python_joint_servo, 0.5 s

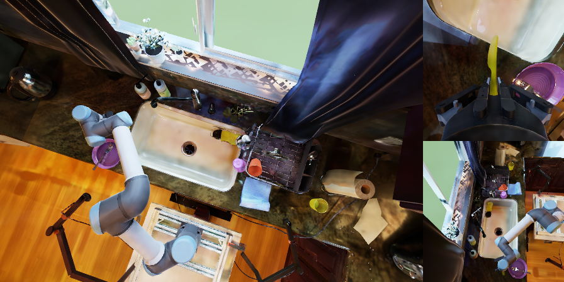R joints -136 -43 59 -106 -89 110, 471 642 66, -2 0 -100, -91 -41 2, 16. Camera 396 -20 1271, 15 5 -99, 30 -95 0
arm.servo_j([-2.377, -0.751, 1.032, -1.843, -1.559, 1.917])
arm.gripper.move(0.016)

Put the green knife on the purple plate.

arm.servo_j([-2.310, -0.902, 1.285, -1.910, -1.513, 1.406])
arm.gripper.move(0.000)
